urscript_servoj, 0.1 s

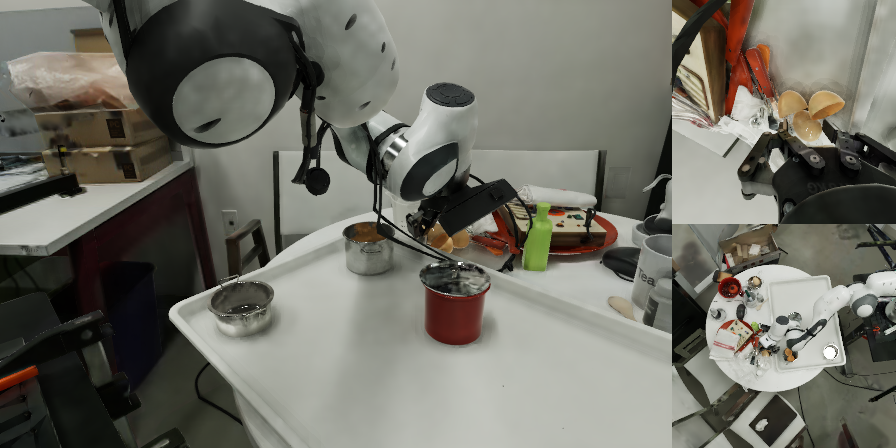R joints -9 92 31 -45 -17 156 -78, 835 130 26, 38 33 -86, -91 29 -29, 63. Camera 158 -363 403, 59 70 -39, 75 -66 -6
servoj([-0.1648, 1.6134, 0.5405, -0.7822, -0.2929, 2.7219, -1.3624])
rq_move(72)

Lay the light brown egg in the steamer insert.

servoj([-0.1714, 1.6063, 0.5414, -0.7998, -0.2941, 2.7248, -1.3615])
